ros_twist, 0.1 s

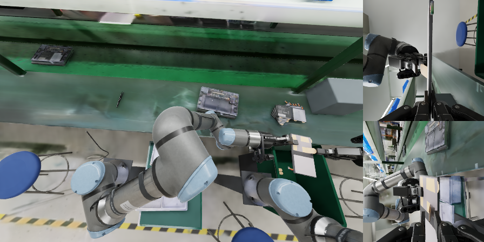R 179 -540 221, 12 94 -33, -4 -33 -94, 17. L 212 -458 203, 0 -100 -1, 0 1 -100, 6. Camera 59 36 752, 35 2 -93, 9 -100 1

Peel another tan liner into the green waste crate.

right_twist: {linear: {x: 0.007, y: 0.023, z: -0.007}, angular: {x: 0.00, y: 0.00, z: 0.00}}
right_gripper: {position: 0.017}
left_twist: {linear: {x: 0.000, y: 0.000, z: 0.000}, angular: {x: 0.00, y: 0.00, z: 0.00}}
left_gripper: {position: 0.000}
